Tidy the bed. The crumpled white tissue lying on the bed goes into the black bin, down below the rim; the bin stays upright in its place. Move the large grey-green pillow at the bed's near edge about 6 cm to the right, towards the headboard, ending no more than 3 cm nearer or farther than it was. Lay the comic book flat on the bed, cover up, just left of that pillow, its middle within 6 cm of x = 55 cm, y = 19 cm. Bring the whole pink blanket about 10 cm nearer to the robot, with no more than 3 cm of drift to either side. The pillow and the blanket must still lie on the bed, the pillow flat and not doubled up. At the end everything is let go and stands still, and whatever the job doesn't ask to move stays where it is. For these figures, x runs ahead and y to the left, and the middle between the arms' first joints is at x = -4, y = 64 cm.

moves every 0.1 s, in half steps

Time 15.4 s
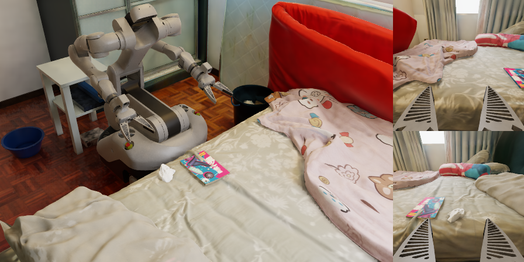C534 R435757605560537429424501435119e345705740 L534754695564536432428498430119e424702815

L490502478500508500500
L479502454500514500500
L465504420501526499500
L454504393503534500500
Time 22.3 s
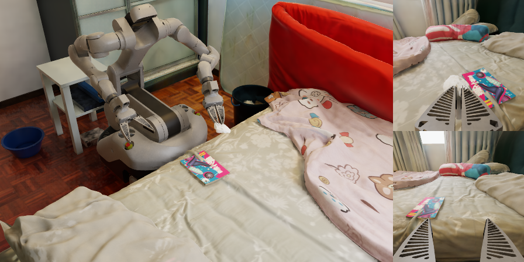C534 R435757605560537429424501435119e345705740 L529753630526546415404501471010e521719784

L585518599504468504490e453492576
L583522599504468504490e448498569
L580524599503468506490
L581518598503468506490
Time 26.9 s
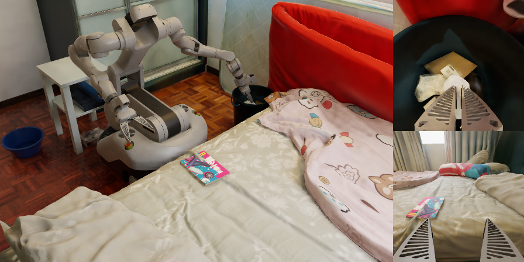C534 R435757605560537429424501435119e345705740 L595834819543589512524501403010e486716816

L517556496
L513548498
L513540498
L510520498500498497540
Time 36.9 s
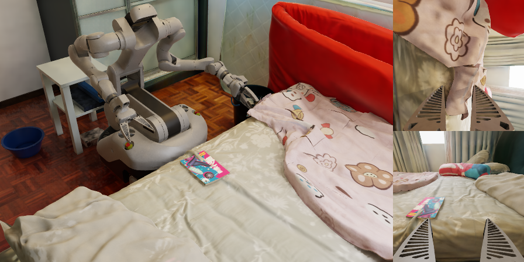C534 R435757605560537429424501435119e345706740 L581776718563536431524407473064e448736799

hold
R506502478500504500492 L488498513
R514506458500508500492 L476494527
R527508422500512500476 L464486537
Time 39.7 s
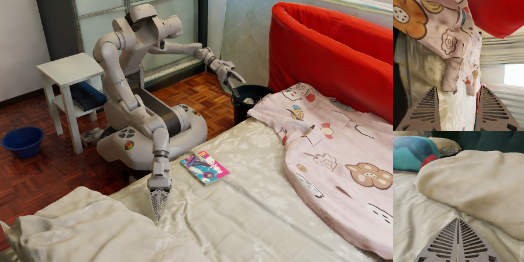C534 R460782502500553415400500500000e427735651 L562759731563536431524407473098e430712813

hold
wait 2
R488500489
R475500477
R463502469
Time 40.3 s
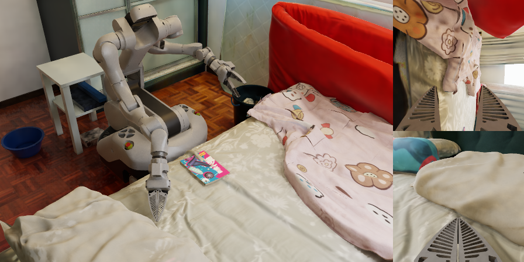C534 R458781499501552415400500499000e426735649 L562759731563536431524407473098e430712813

R457504467
R456504465
R456504465
R456504465
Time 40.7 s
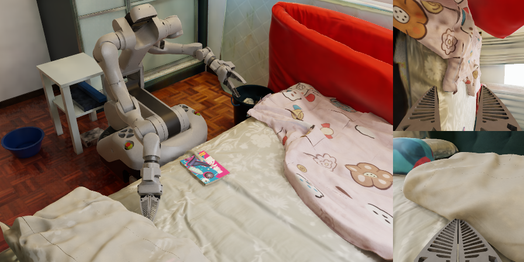C534 R451781492501552415400501499000e423734644 L562759731563536431524407473098e430712813

R453504465
R452502464
R453502465
R460500469
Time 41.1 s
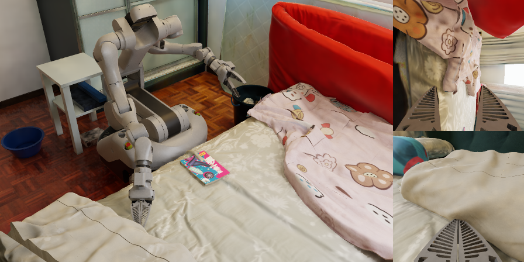C534 R443782485501553415400500499000e420733639 L562759731563536431524407473098e430712813

R465500473
R478498483
R487498494
R494500497
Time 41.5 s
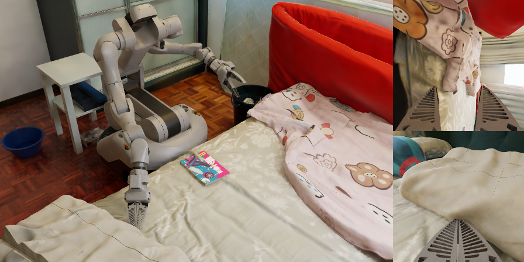C534 R440782483501553415400500499000e418732637 L562759731563536431524407473098e430712813

R493500499
R493500499
R493500499
R496502499
hold
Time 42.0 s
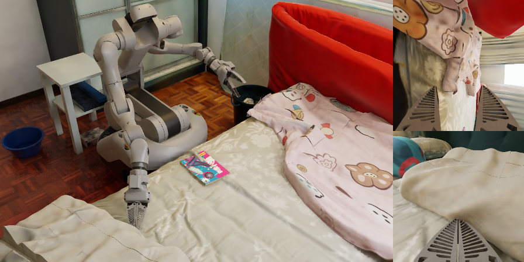C534 R440782483501553415400500500000e418733637 L562759731563536431524407473098e430712813

hold
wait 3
R507492520
R515482540
R532478575
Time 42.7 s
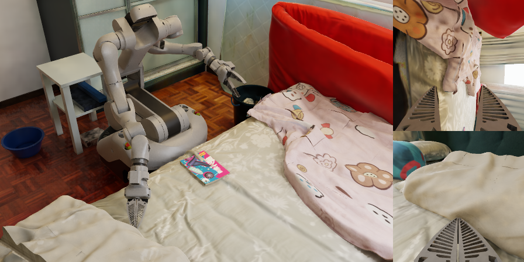C534 R441777487500552415400501501000e419735641 L562759731563536431524407473098e430712813

R547476597
R565486613501492501514
R571496618500488503513
R574508621499486504527
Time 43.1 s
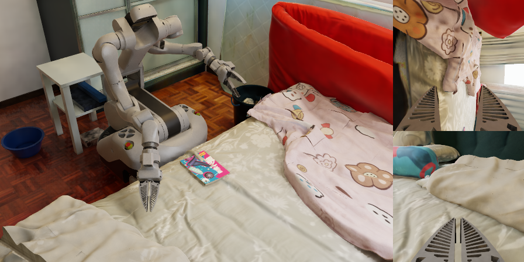C534 R453772508504551414400500496015e420740657 L562759731563536431524407473098e430712813

R575512620497486503519
R575516617497486503526
R574514615497486503519e467522578
R575510614497484503526e461520570
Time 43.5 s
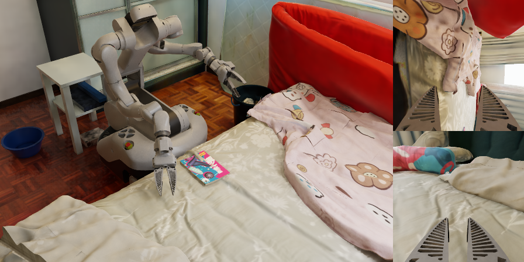C534 R469773530512548413401497485047e417745674 L562759731563536431524407473098e430712813

R572510611496484502519
R572510611496486502526
R571510613496486502519
R572508611496486502526
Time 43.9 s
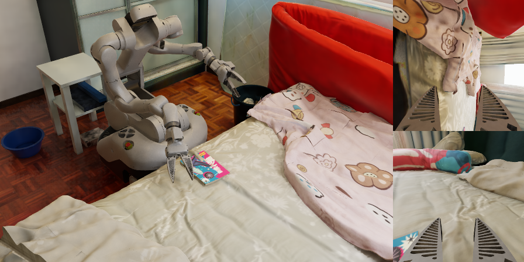C534 R485774553521545413403496475080e411746687 L562759731563536431524407473098e430712813

R572508611497486503519e474502547
R573506610497486503526e476500541
R573506610496484502518
R561512596496488502519
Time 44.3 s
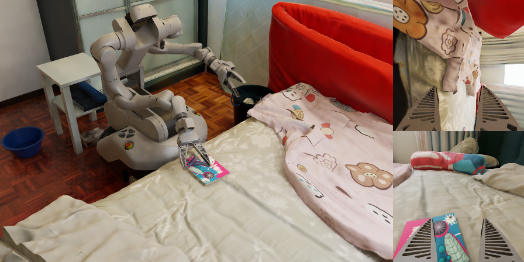C534 R500774574529542414406493465110e407746695 L562759731563536431524407473098e430712813

R552518582499492501512
R544524570500496500506
R540528563
R532528554
